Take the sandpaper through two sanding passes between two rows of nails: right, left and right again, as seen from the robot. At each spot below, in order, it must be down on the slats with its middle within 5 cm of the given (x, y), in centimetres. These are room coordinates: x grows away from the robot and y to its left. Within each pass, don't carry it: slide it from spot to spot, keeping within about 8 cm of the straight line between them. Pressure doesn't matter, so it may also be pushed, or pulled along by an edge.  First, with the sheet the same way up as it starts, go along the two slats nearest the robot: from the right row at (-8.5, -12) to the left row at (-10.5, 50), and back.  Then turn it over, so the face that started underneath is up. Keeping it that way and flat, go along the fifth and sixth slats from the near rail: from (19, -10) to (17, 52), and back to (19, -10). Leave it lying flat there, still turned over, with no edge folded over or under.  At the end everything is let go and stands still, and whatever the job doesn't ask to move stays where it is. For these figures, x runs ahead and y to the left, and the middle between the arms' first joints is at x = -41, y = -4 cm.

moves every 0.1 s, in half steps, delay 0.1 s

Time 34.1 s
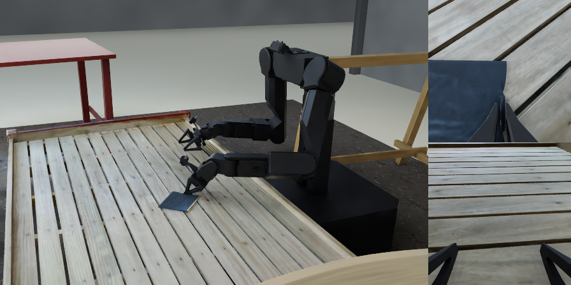C520 R460683751412540473470499595100e571677799 L470693653440578520532500595009e576656631

L462492599501510503492
L463492595501510503492
L462492593502512501492
L463492591502510501492
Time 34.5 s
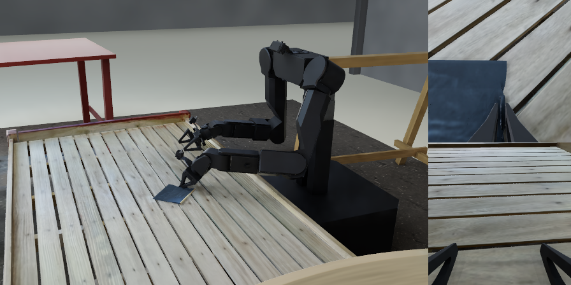C520 R460683751412540473470499595100e571677799 L465693668441577524537500593009e569658638

L461492588501508503492e454508551
L464492593501510503492
L464492593502510501492
L463492589500510500492
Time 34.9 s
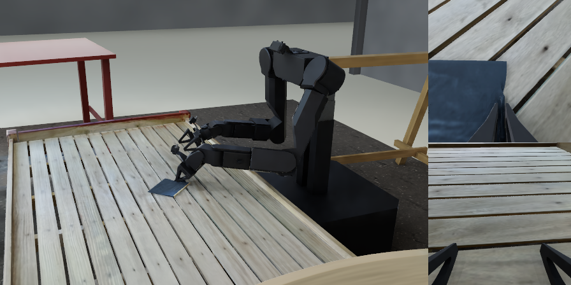C520 R460683751412540473470499595100e571677799 L460693680441577525540500592009e563659645

L464492587502510501492
L465492589502510501492
L467492584500508500492
L477492564500506500492
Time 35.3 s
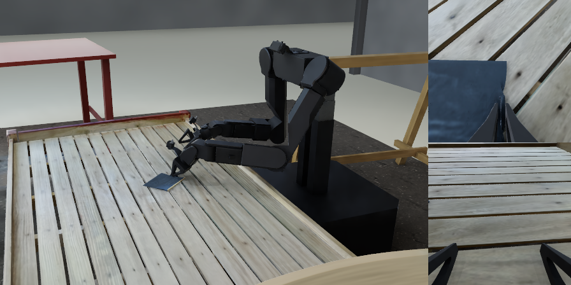C520 R460683751412540473470499595100e571677799 L454693695443577528544500590009e555658653

L480492554499506502492
L481492546
L480492550500506500492
L483492551502508501492
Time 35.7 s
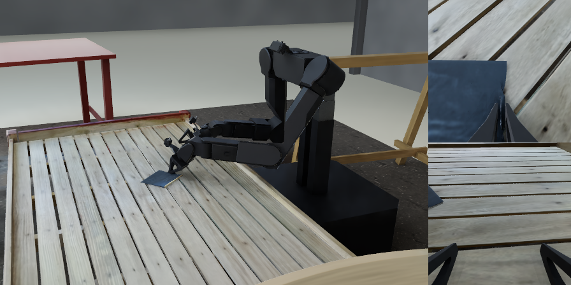C520 R460683751412540473470499595100e571677799 L451693701443577529545500589009e551657657

L486492544500506500492
L489492536
L488490538499506502492
L488492538499506502492
